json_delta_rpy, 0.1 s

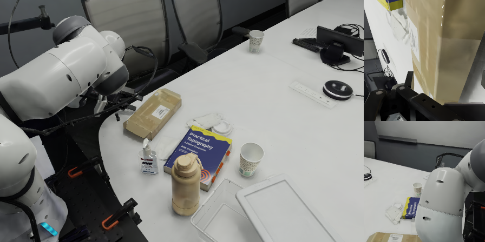R 536 340 62, 68 -57 -47, -17 49 -85, 88. Camera 55 -498 888, 47 54 -70, 75 -66 0

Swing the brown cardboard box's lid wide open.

{"arm": {"position": {"x": 5.4, "y": -3.9, "z": -0.4}}}
